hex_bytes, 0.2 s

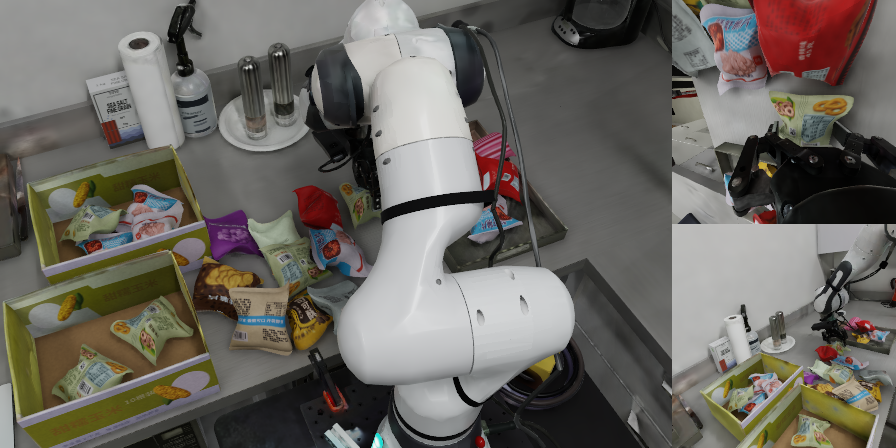R 64 1080 976, 6 94 -33, -29 33 90, 88. Camera 1103, -1 76 65, 100 1 0

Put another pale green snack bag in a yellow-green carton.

7FE805808800800800118
